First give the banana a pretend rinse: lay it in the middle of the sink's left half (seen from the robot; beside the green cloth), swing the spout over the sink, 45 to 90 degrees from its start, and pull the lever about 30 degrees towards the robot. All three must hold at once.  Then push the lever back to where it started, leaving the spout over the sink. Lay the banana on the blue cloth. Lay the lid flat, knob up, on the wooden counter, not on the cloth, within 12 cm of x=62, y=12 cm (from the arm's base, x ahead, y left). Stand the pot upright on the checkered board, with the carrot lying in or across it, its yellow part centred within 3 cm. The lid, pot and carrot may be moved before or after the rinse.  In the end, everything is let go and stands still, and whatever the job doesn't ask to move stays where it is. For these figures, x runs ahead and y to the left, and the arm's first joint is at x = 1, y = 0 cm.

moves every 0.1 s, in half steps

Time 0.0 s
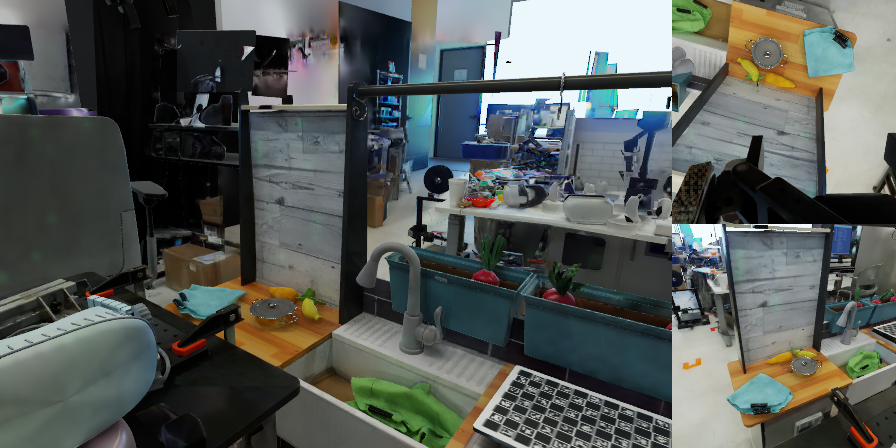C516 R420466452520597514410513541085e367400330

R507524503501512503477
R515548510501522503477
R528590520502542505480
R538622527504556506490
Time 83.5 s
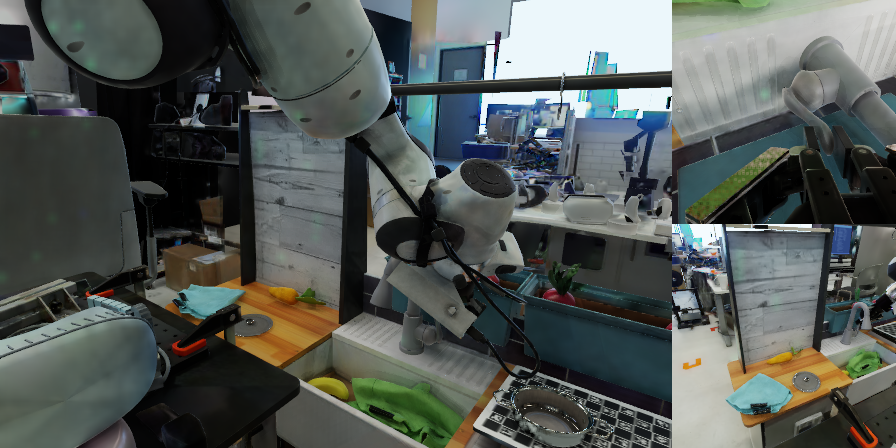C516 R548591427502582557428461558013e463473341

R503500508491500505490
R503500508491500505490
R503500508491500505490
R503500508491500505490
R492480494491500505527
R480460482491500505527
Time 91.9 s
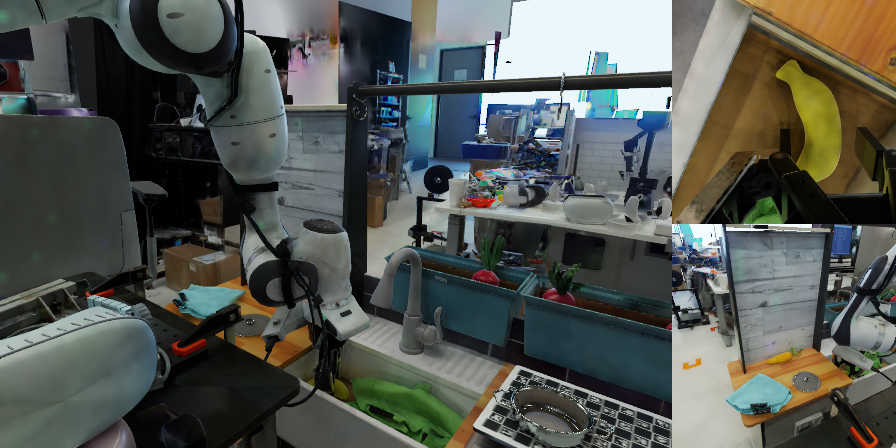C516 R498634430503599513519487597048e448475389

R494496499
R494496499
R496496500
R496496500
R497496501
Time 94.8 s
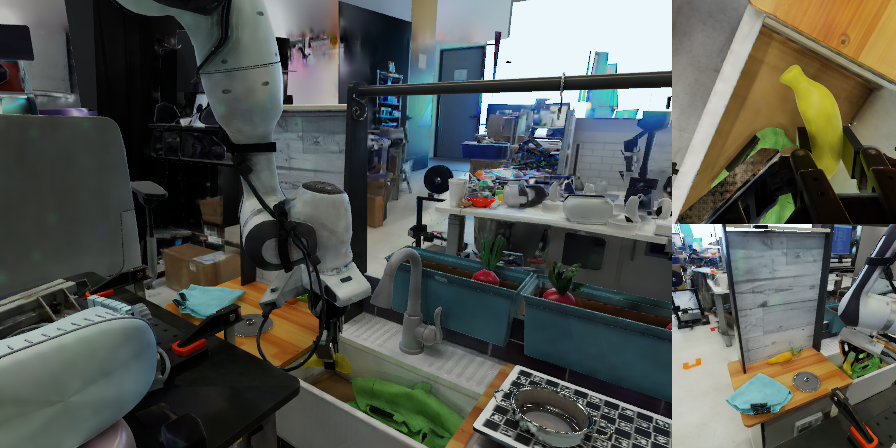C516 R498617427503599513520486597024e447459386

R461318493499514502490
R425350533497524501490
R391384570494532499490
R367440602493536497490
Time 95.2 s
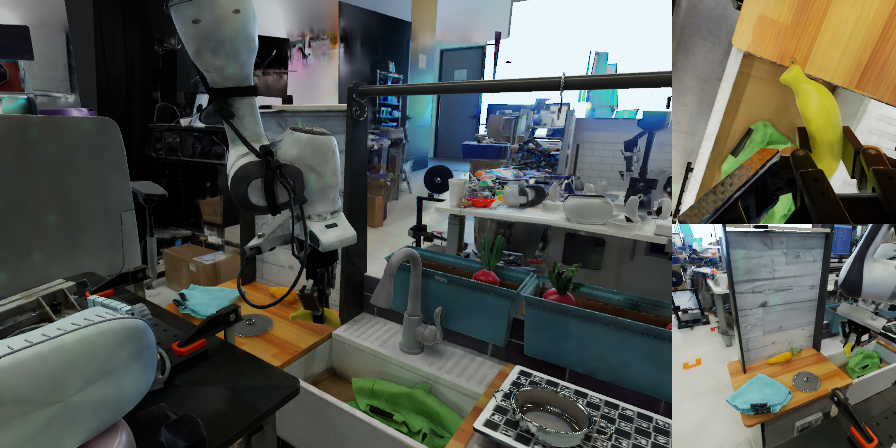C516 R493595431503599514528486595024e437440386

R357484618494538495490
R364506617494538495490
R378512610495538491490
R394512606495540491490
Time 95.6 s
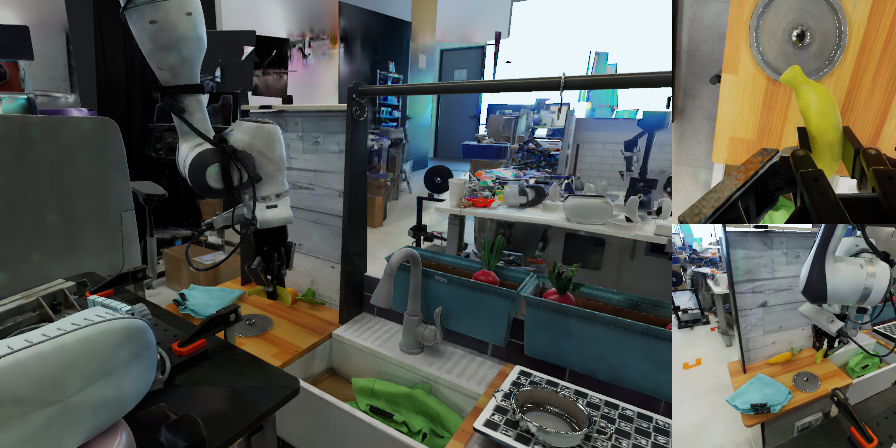C516 R467593452505599509546489588024e416437402

R398512606496540489490
R399512614495540491490
R396512619497538492490
R397514623498538490490
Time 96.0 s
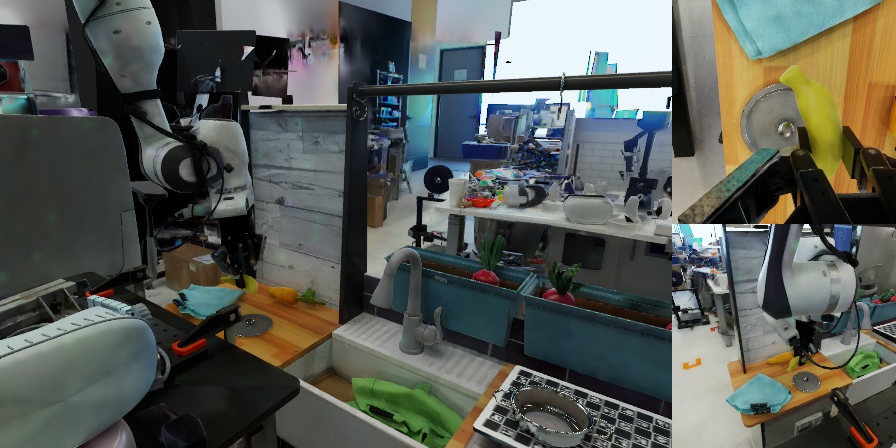C516 R450593465508600506559491580024e399439410

R397514626498538490490
R404528616498536490490
R412540609498534490490
R444564580500524491490
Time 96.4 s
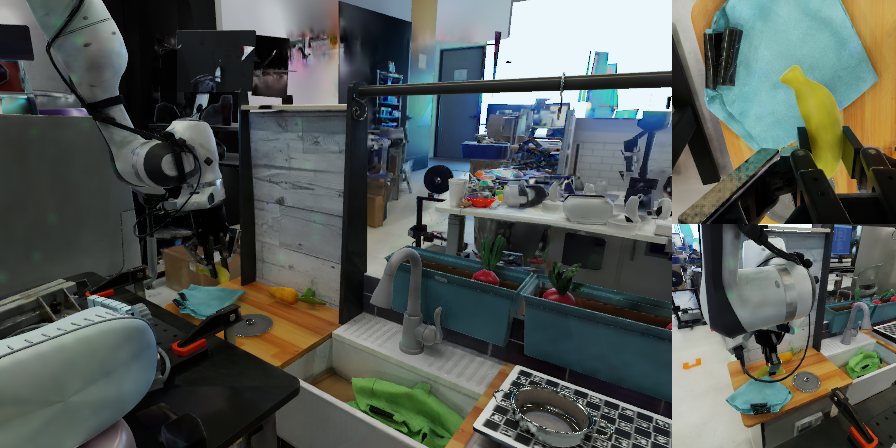C516 R432594481510599503572491569024e381445416

R475582552500516491490
R502582528501510494490
R514574513501506494490
R512554512503504495490
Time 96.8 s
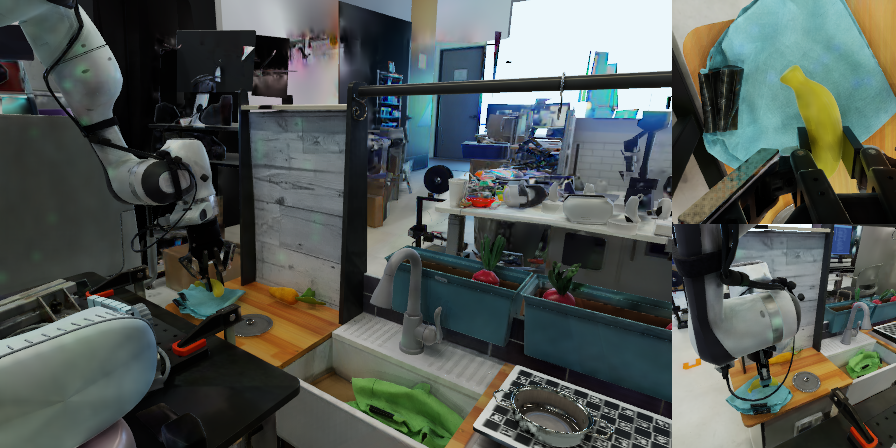C516 R428605484512599500575491566024e377456419

R507536514504504495490
R504520520506504496490
R502512523508504497490
R502508523508504497490
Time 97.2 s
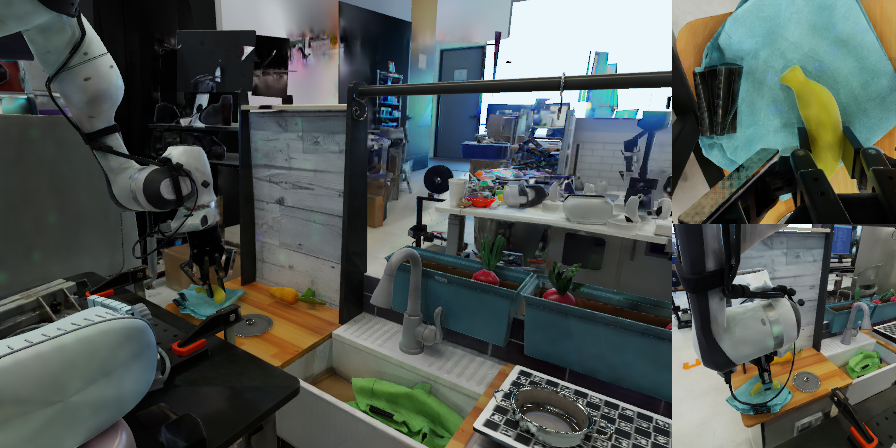C516 R428608483512599499575491566024e377458420

R502508523508504497490
R500508522508504497490
R501508521508504497490
R501508516505502498490
R502508510
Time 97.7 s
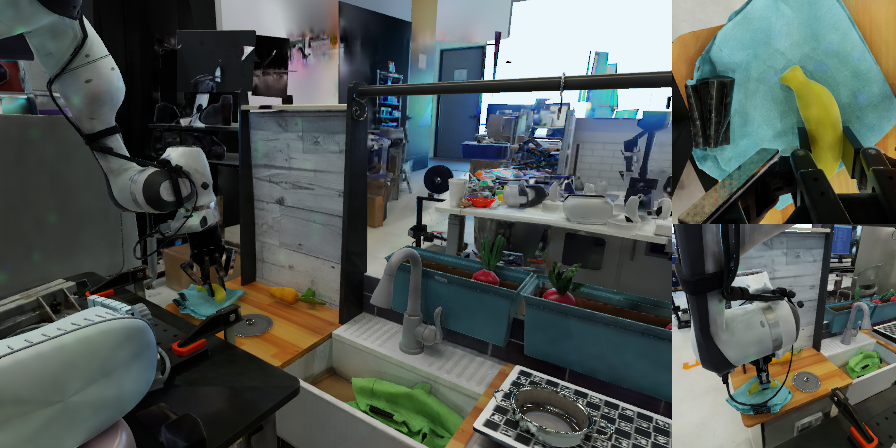C516 R428608485513599502576489564024e377459420

R502504505
R501502503
hold
hold
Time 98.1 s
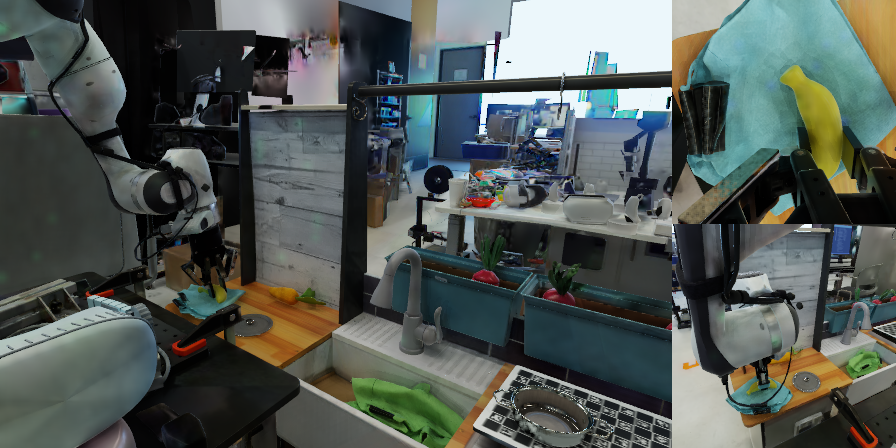C516 R428609486513599502576489564024e378460421

hold
hold
R494472490498500499526
R486448482498500499526
R499402479504498497526
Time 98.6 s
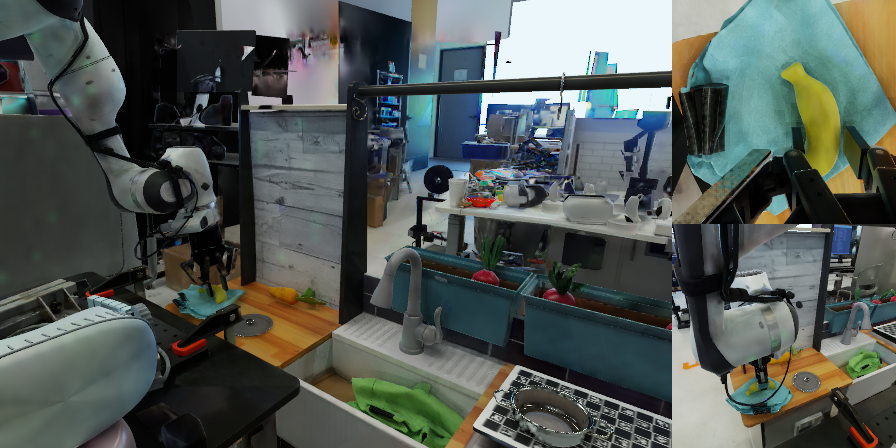C516 R428607487513599503576488564036e378458420

R515360474505496494518
R568374464515490487509
R615404453522484482500
R645442443526480479500
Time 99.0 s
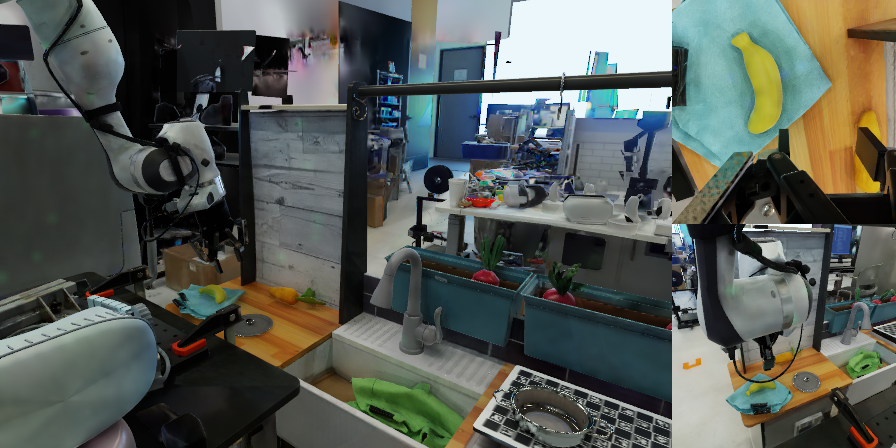C516 R440592487521597514572475564050e382448416

R658468438527480480500
R635482449524482483500
R609482461520484485500
R560482478511486490500
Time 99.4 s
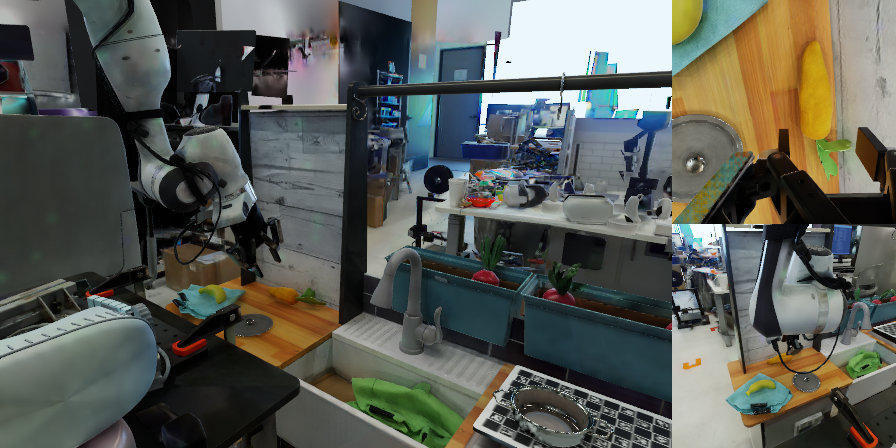C516 R463591481529591529565459564050e403447413

R517484488504488495500
R487488494499490497500
R475490497498490499500
R478490494496492498500
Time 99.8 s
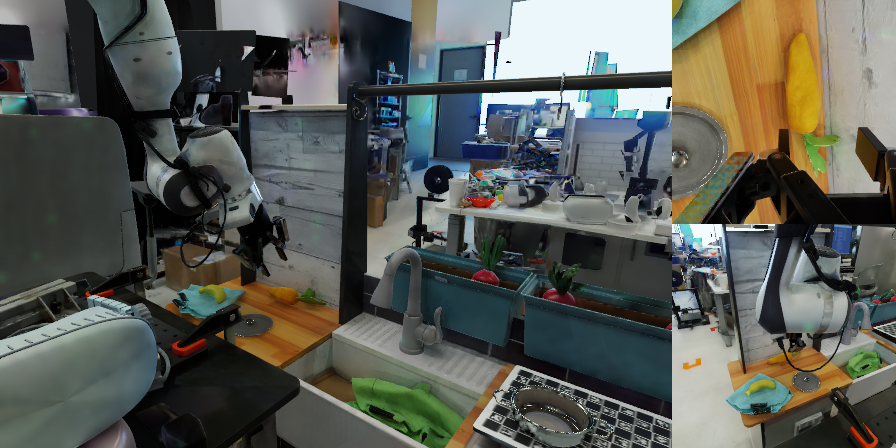C516 R464590482529590532564457564050e409447411

R485492489496492498500
R492492485496494498500
R496492485
R496494489
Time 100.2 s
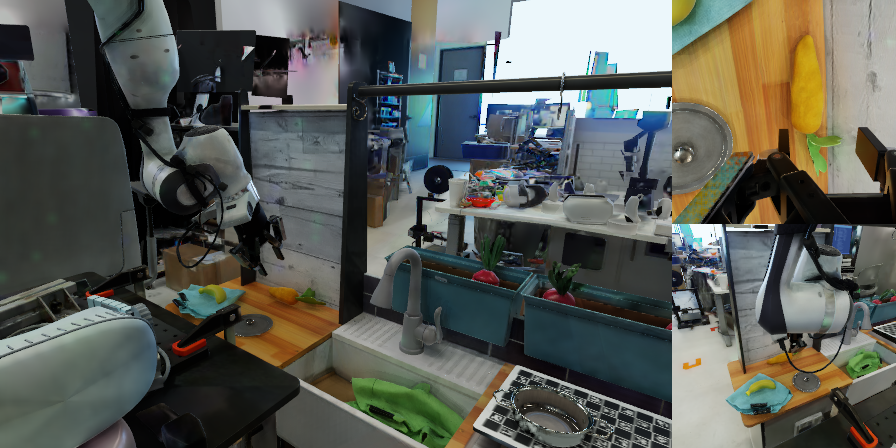C516 R463589480529590531562457566050e408446411

R498496495
hold
hold
hold
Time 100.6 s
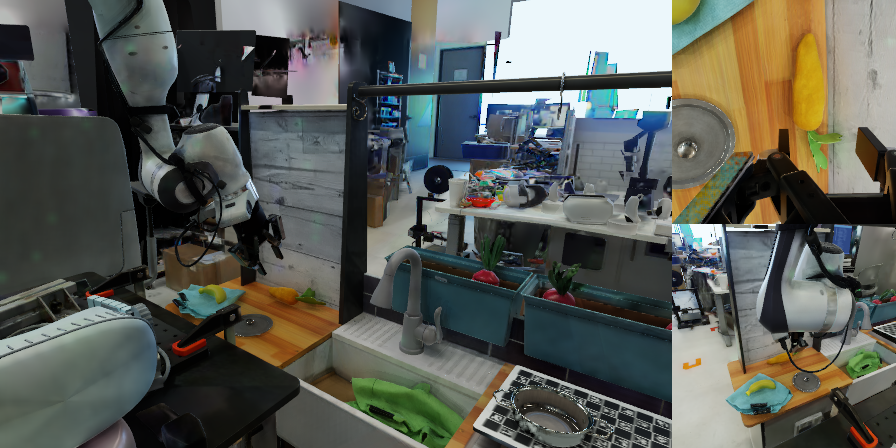C516 R463588480529590531561457566050e408445410

R501504503
R501504503
R501504503
R502504501
R502504501
R502504501
R502504501
R502504501
R502504501
R502504501
R501504503
hold
R503502504
R503500504
R503500504
R503500504
R503500504
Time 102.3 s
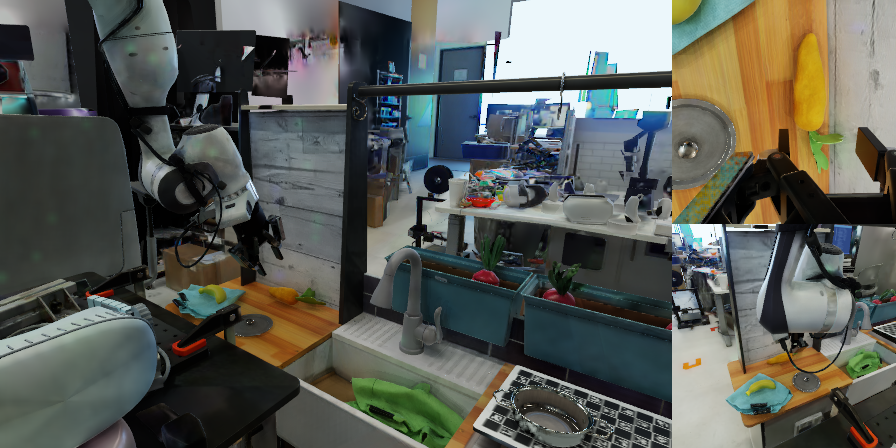C516 R463589480529590531561457566050e408445411

hold
hold
hold
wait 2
R510518511500502500493
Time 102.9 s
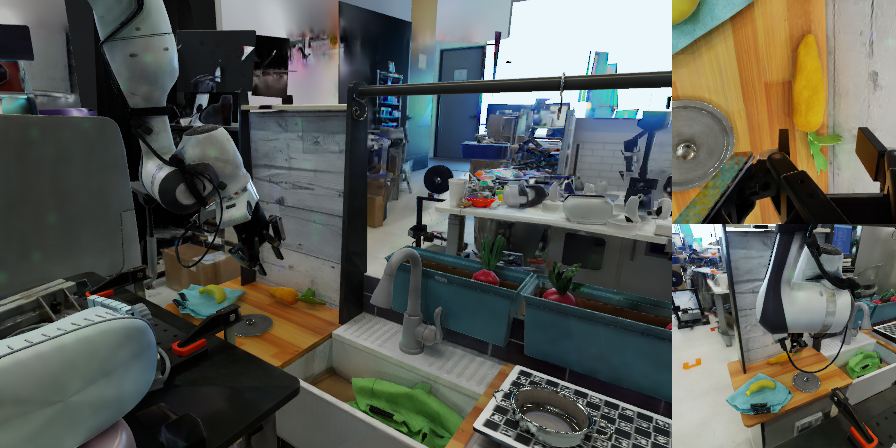C516 R463589480529590531561457566049e408446411

R520536523500504500493
R530568534500504500495
R536598540
R533606538
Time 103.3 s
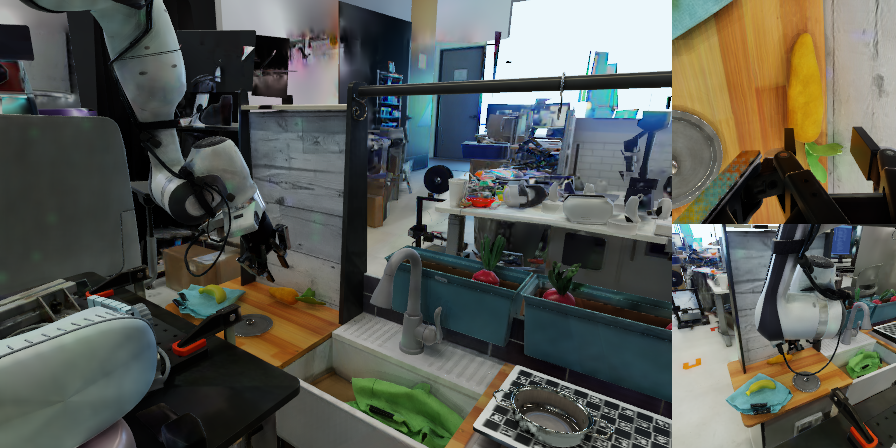C516 R467597484530590531562457566043e410454414

R529602536
R522584528
R516564523
R509542518
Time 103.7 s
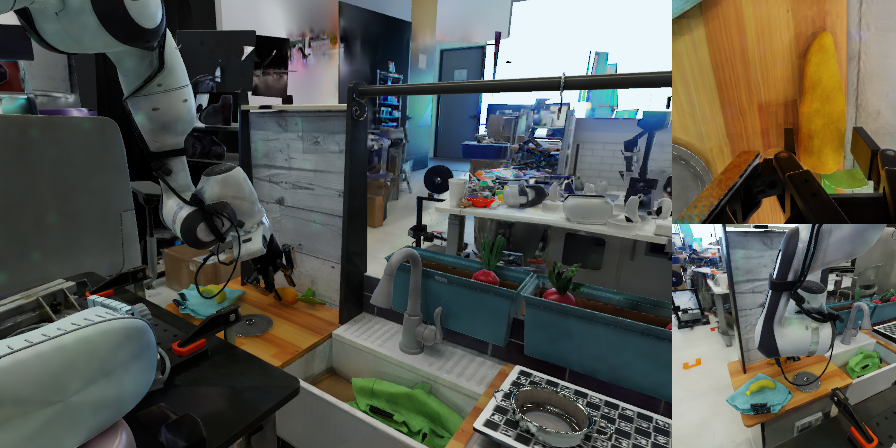C516 R470609486531590531561456566043e411466416

R507528514
R504514511
R501506507
R498504504
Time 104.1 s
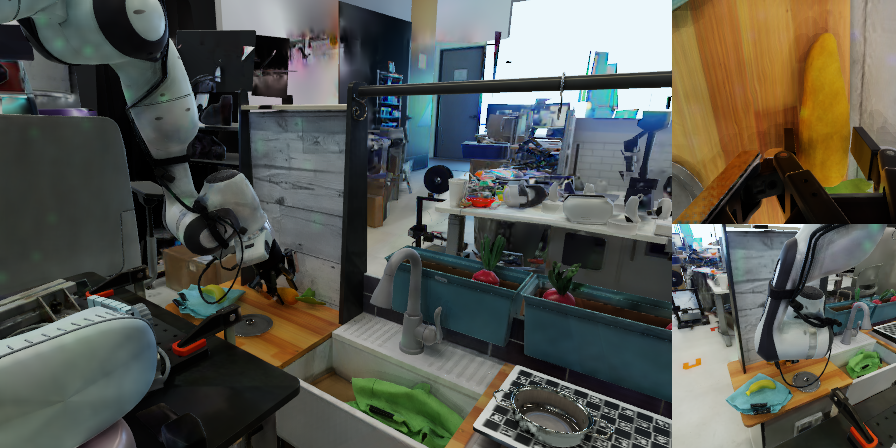C516 R471611487531590532561456565043e412470417

hold
R497502501
R497502501
hold
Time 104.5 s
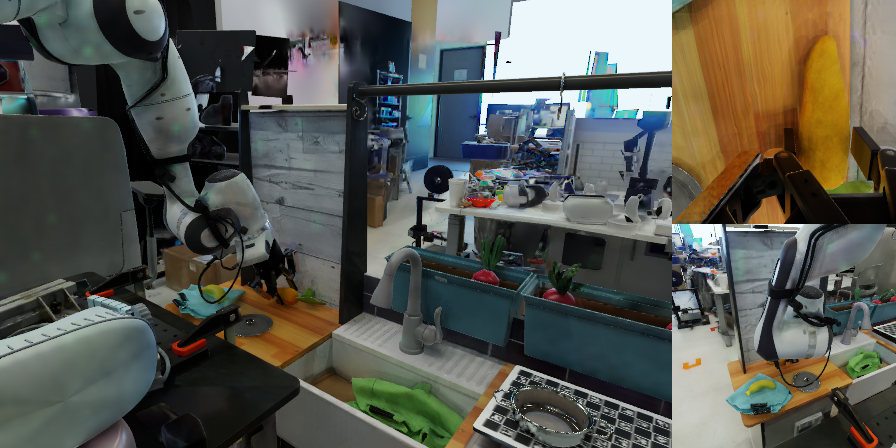C516 R470611488530590531562456566043e412470417

hold
hold
hold
hold
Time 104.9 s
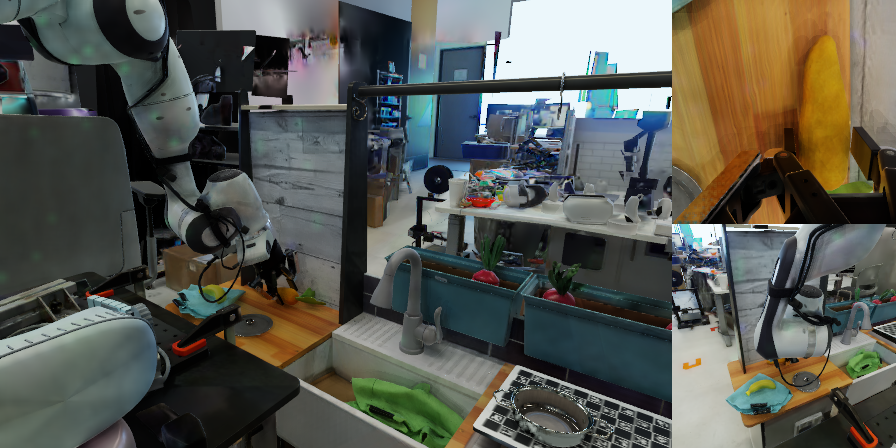C516 R471612488530590531563457565043e412470417

hold
hold
hold
R498498499500498500460
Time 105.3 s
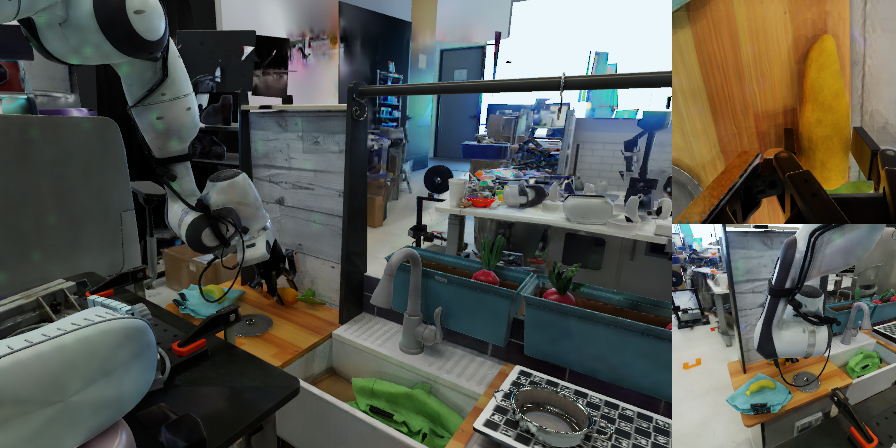C516 R471612488530590531563457565041e412470417

R497498501500498500460
R497498501500498500460
R497498501500498500470
R497498501500498500473
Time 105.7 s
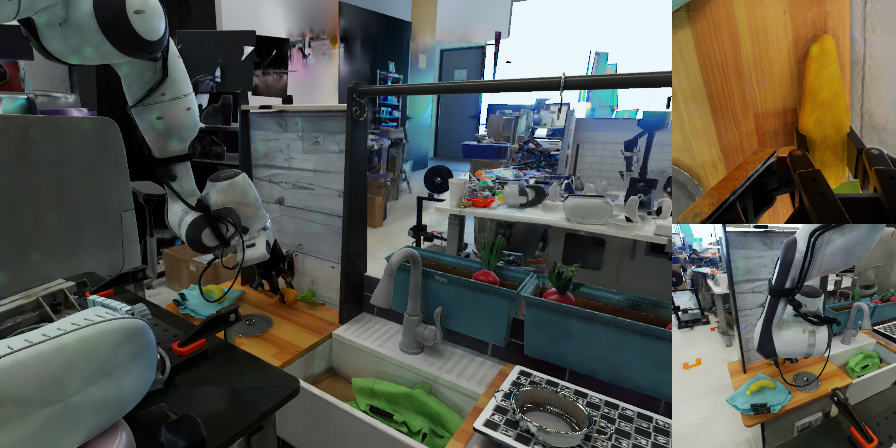C516 R471612488530590531563457565027e412470417

R498498499500498500473
R498498499500498500473
hold
hold
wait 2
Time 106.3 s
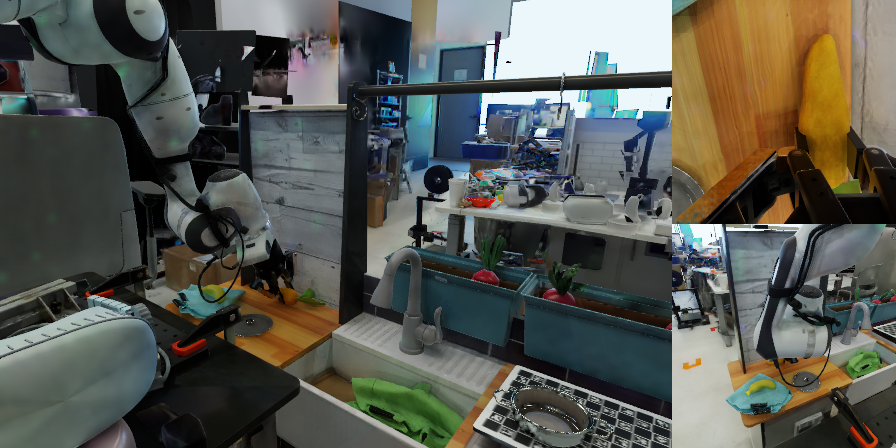C516 R470612488529590531562457566027e412470417

R496492494
R493486488
R493478488
R493470488
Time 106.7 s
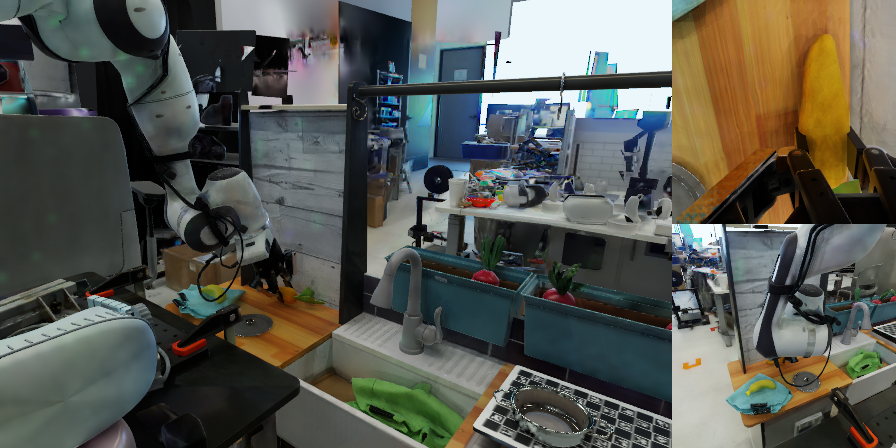C516 R470611488529591531562458566027e412469416

R494474488
R494480488
R497488488
R497494488
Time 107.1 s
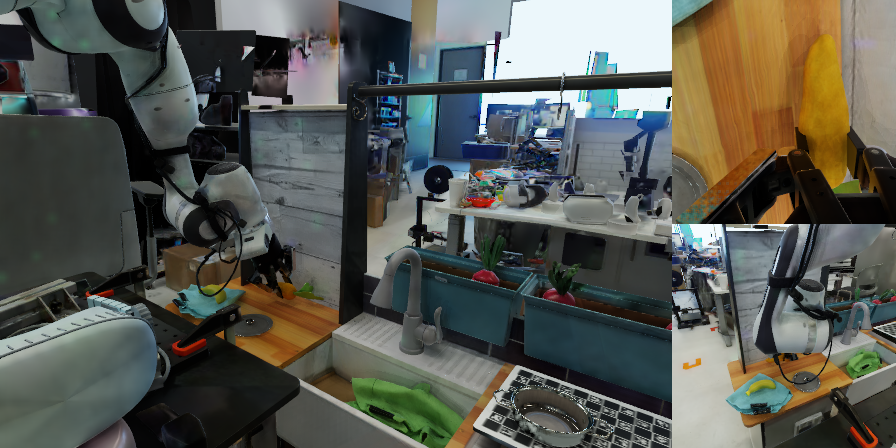C516 R469608488529591531562458566027e412466416

R499496488
R498498490
R499496493
R500496496
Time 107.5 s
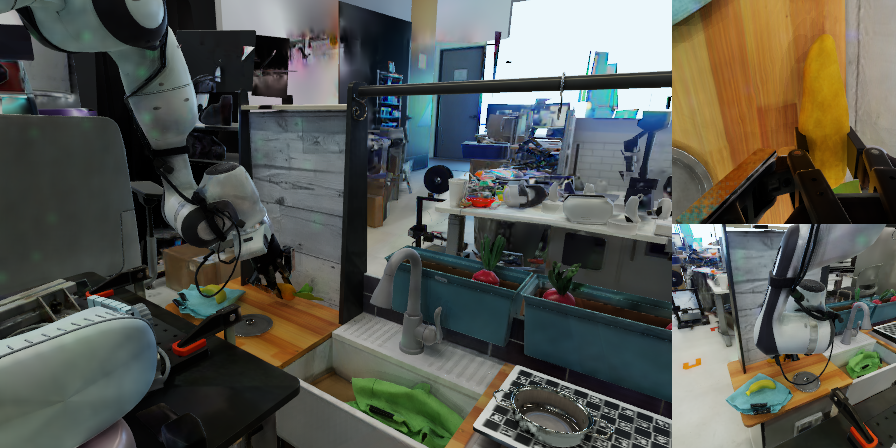C516 R469608487529590531562457566027e412466416

hold
hold
hold
hold
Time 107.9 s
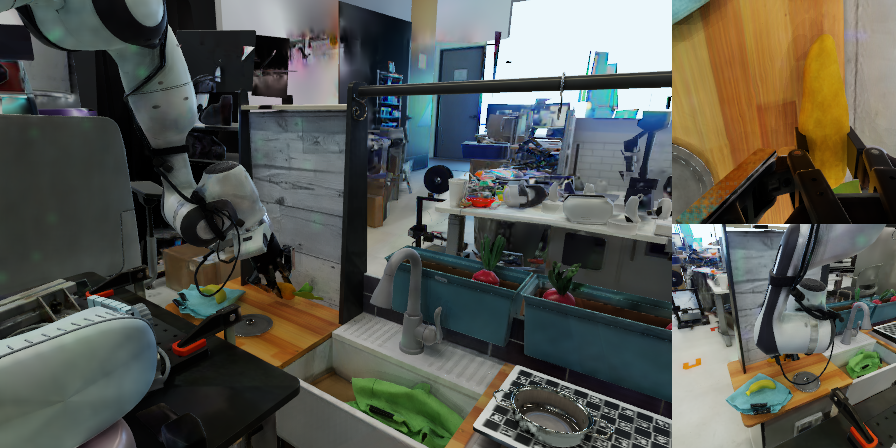C516 R469607486529590531562457565027e412465416

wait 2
R492476494
R486452487
R489408472
R495372460
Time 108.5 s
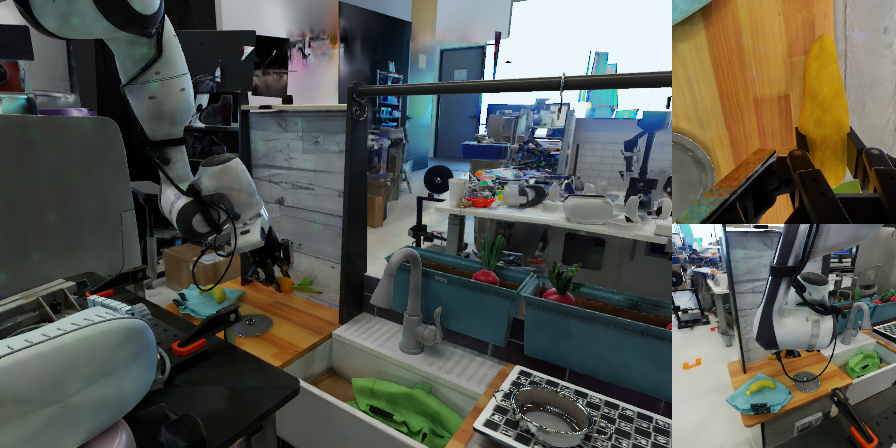C516 R469601485530590532562456565027e412459414

R512380415
R531402371
R545440333496498503490
R554466317496496503490
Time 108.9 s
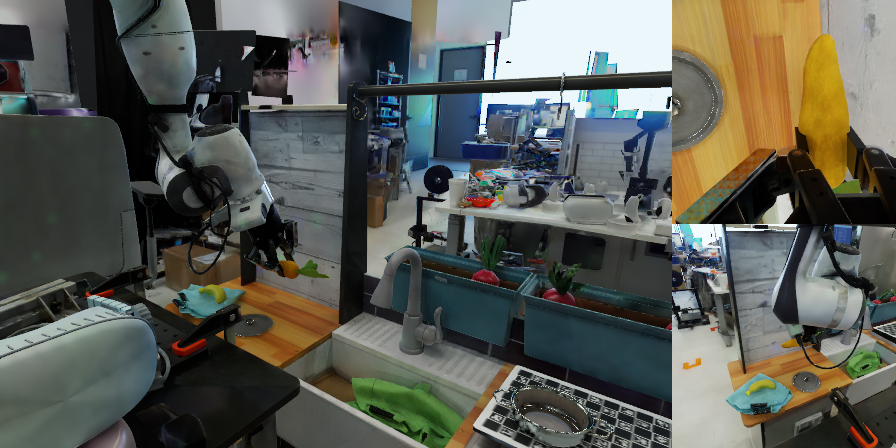C516 R474588469531590531562456565027e420444404

R554480317498494504490
R550482326498494504490
R548482335501494503490e588462371
R547480341501494503490
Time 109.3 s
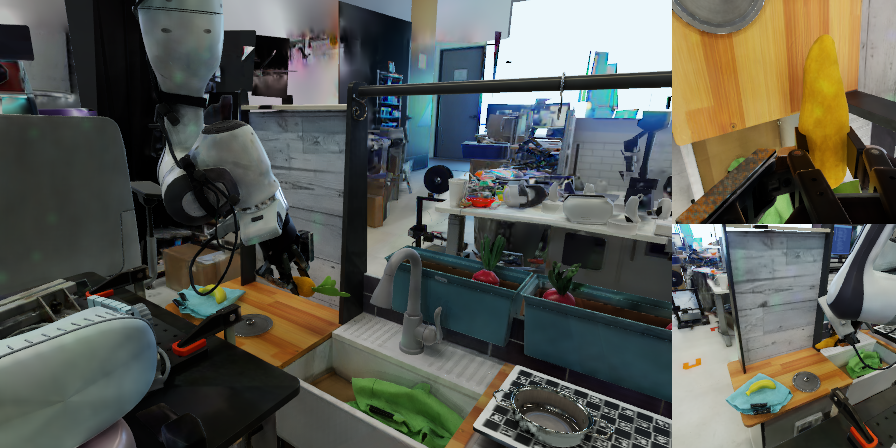C516 R483586444530590530561457566027e435438387

R552482345503494504490
R557484348
R576492359504498502490
R596500369
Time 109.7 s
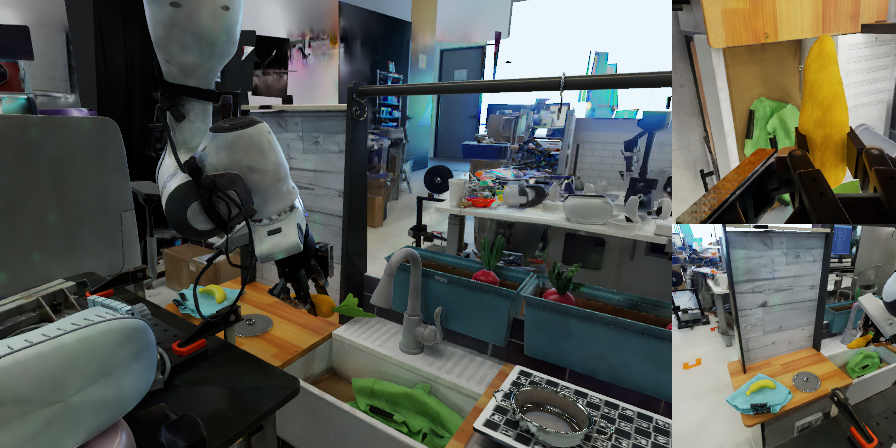C516 R495584417530590531560457568027e445435365

R609504384502496501490
R618510392503494504490
R633510404503494504490
R643512409503494504490
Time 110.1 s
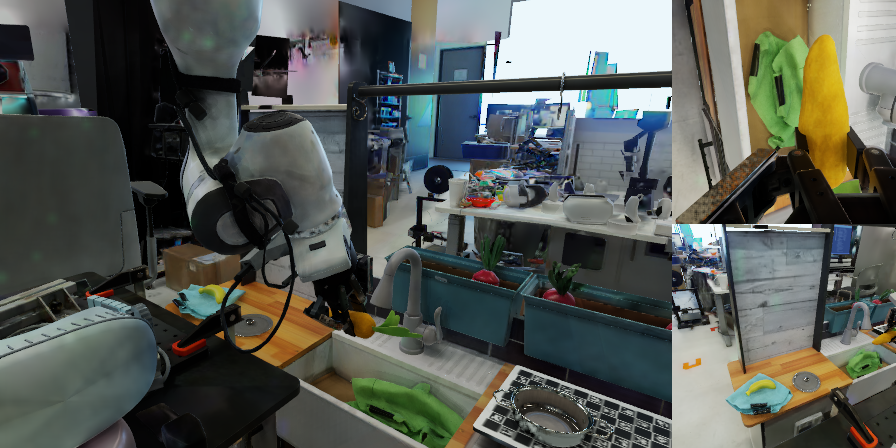C516 R511582398529590532558457569027e450435346

R652516413
R657518418
R662518420
R666516422504496502490
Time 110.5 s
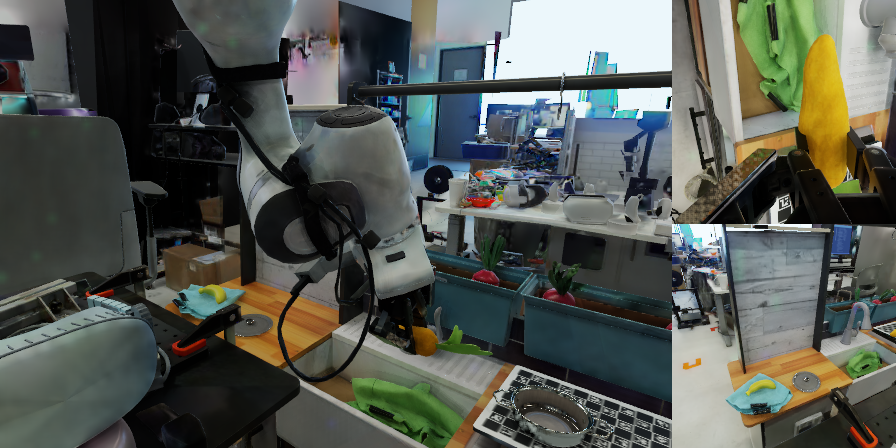C516 R532581384528590532557457570027e452440330

R669516421
R671516420
R670514417504496502490
R666516418
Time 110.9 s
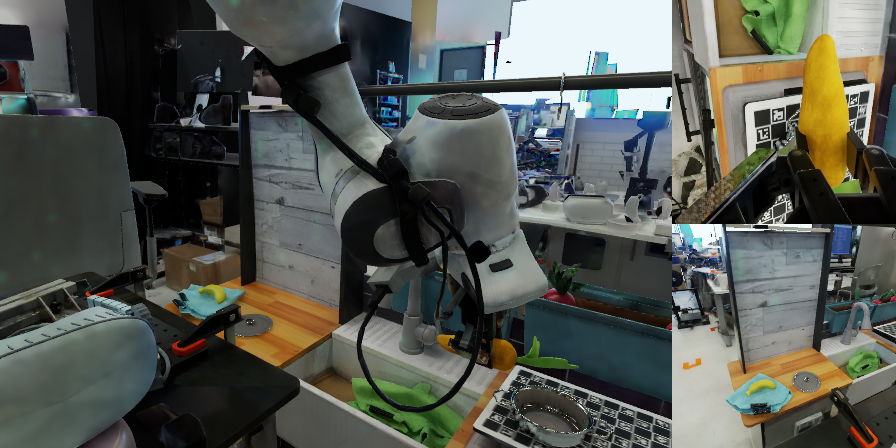C516 R554578372528590533555457571027e454449320

R643514420e529600476
R617514423e525588485
R576520448
R544524472
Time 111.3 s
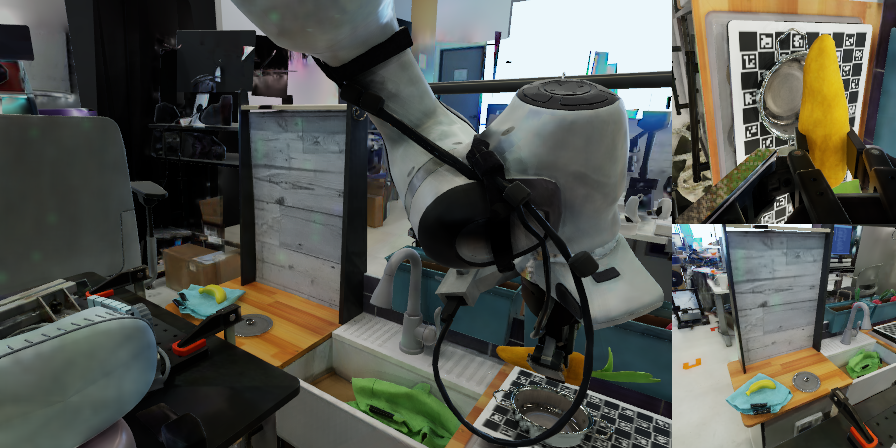C516 R569576362528590534554456572027e456456317

R524526487
R514528493
R511526492
R510524489
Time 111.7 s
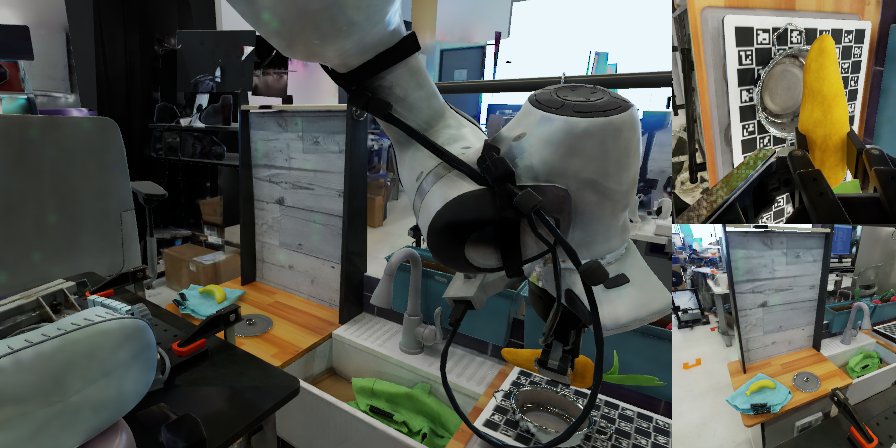C516 R570577362527590535555456571027e456459317

R511520487
R511514492
R507506495
R504502500
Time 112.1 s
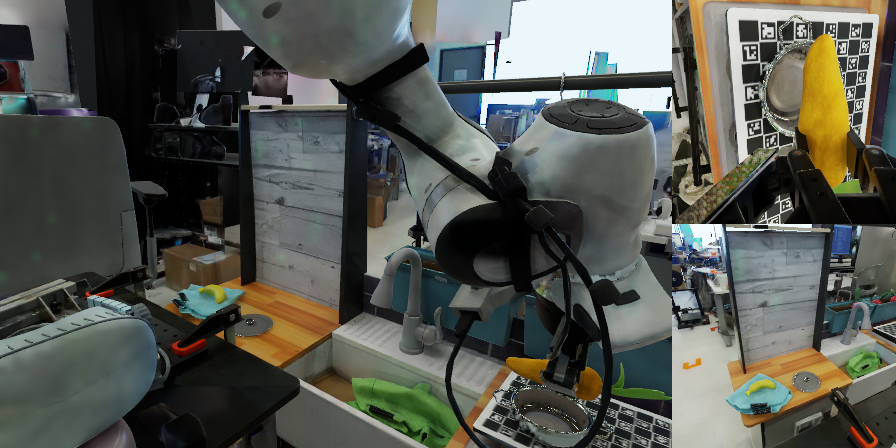C516 R571579361527590535556456570027e457461317

R502498501
hold
R496498498
R495500496
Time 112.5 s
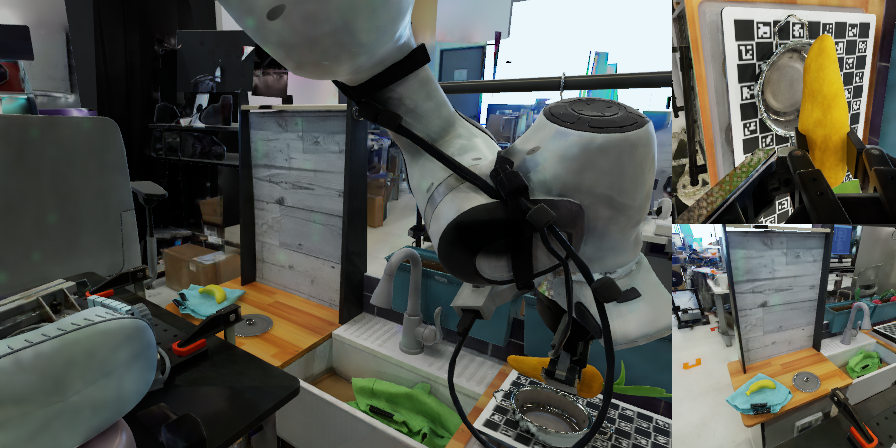C516 R572579362527590535556456570027e457462317

R495500496
R495500496
R495500496
R495498496
R496498498
R496498498
R496496498
R496496498
R496496498
R496498500
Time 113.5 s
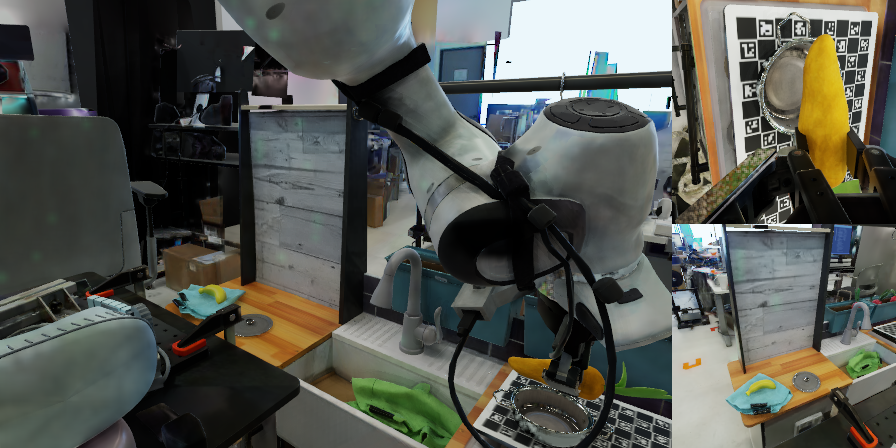C516 R572579361527590535556456570027e457462317

R496498500
R496500500
hold
hold
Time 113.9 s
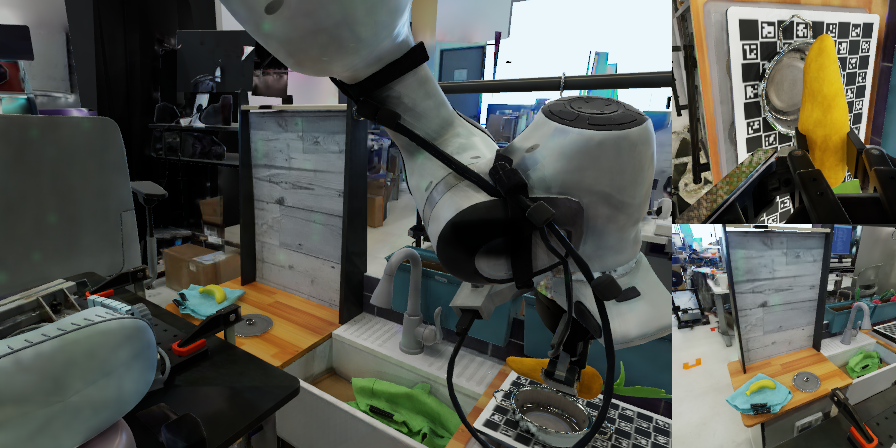C516 R571579361527590534556457571027e457461317

hold
R513520504
R526540510
R533560520
R540576528
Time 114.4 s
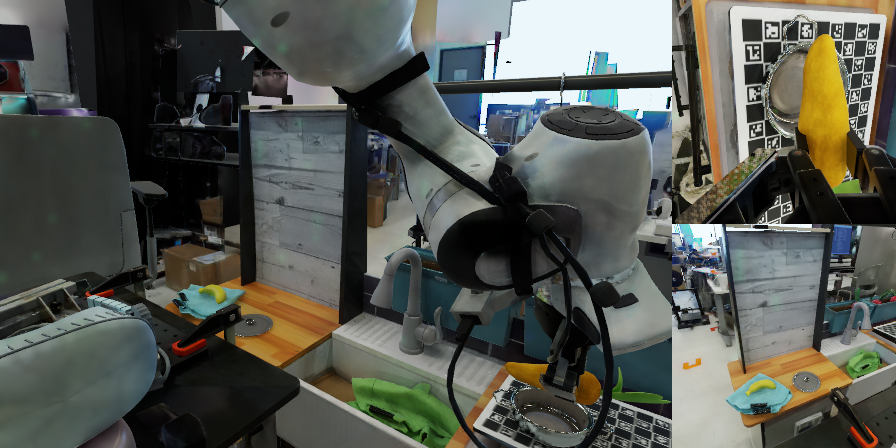C516 R571582362526591533555458572027e458463319

R536576531
R532570526
R527554517
R523540511
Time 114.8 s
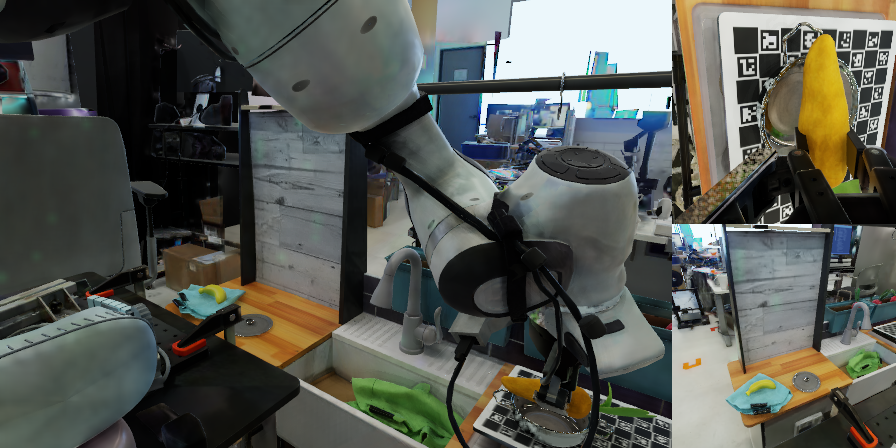C516 R572590366525591534555458572027e460470322

R522526504
R521518501
R521514499
R520514501
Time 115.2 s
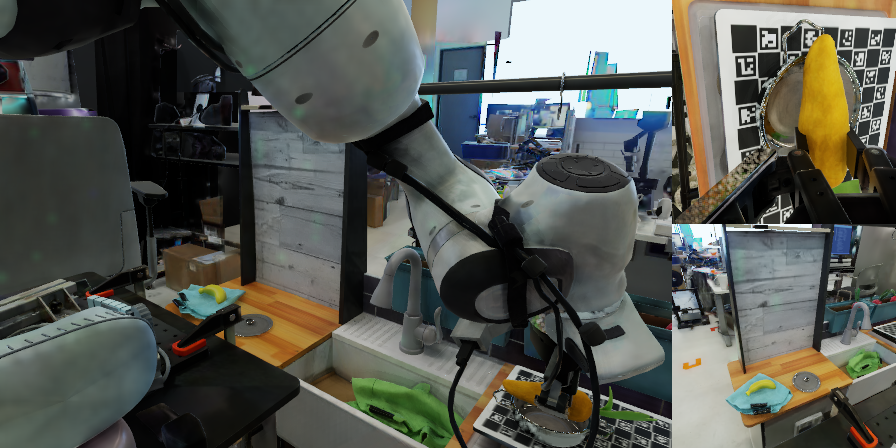C516 R573592366526591534556458572027e461472323

R517514501
R513510502
R508504502
R506498501
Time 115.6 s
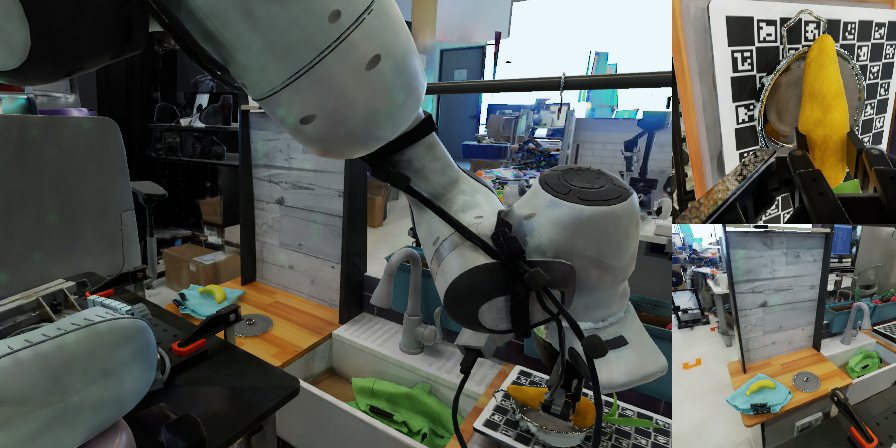C516 R575594366527590534556457571027e461475323

R502496501
R499494502
R497496501
R496498503
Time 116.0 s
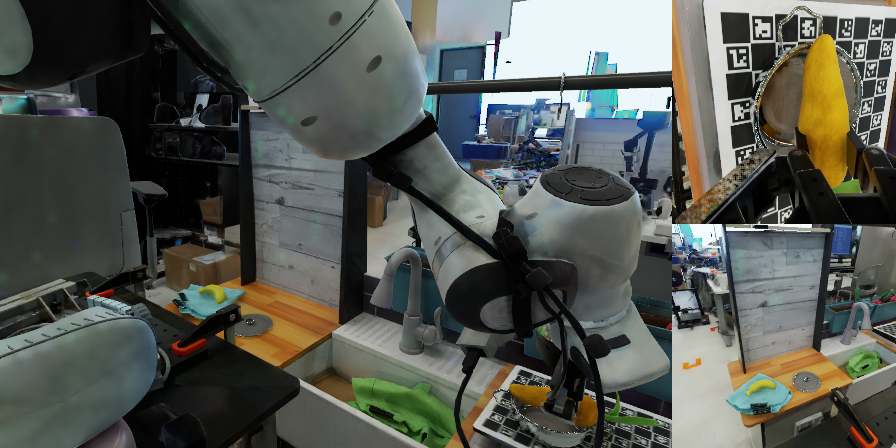C516 R576593366527590534556456571027e461476323

R496498500
R496498500
R496498498
R496498498
R496498498
R495498497
R495500497
R494500499
R495500502
R495500502
R495500502
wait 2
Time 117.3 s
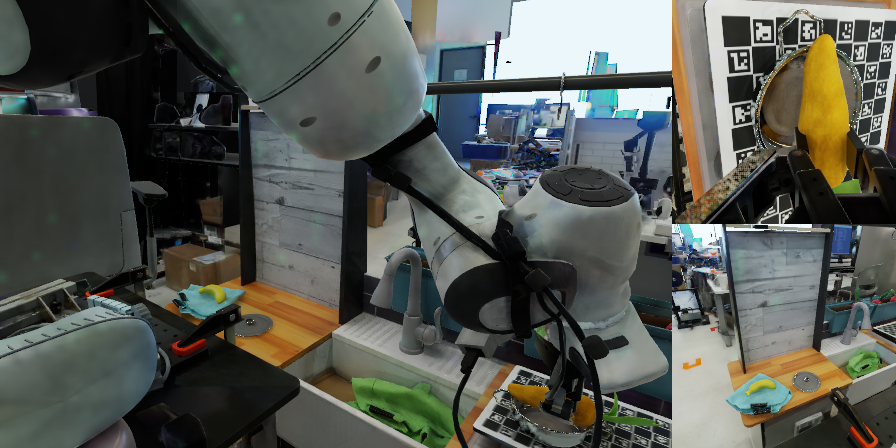C516 R575594366527590534556456570027e461476323

hold
hold
hold
R485480489498498499521
R469462481498498499521
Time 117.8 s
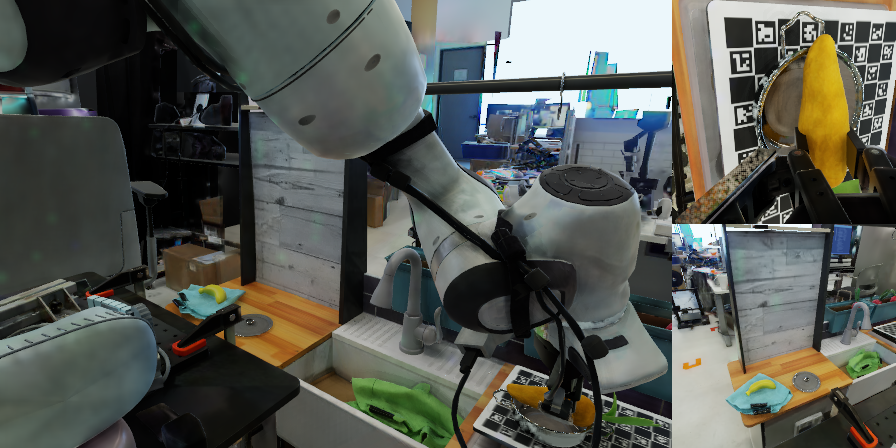C516 R575593366527590534556457571027e461475323

R460424472494500504521
R455392465488500507513
R450372485473502518505
R440364505462502528500
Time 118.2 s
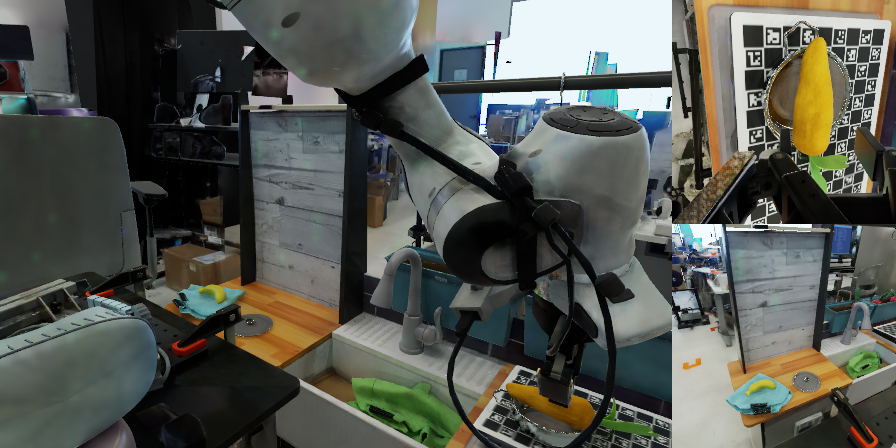C516 R570580363522593530556463574048e458461321

R445382522458504531500
R458400531458504527500
R476440522471506515500
R489474508481506507500
